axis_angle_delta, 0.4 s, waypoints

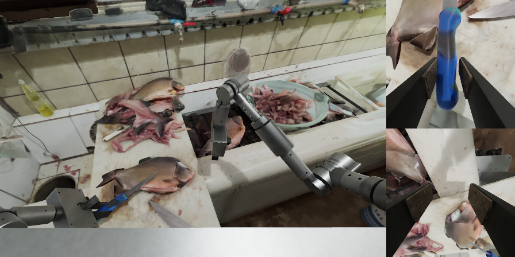R 482 -93 127, 0 0 -100, -100 5 0, 54. L 267 313 78, 31 -34 -89, -74 -67 -1, 29. Base. Camera 86 0 716, 67 0 -75, 0 -100 0

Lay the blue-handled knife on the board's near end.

right position: 0.0 0.0 0.0; gripper: 5.4
left position: -10.5 -6.1 -0.2; rotation: -0.01 0.02 -1.00 22.8; gripper: 1.5
base: 0.0 0.0 0.0
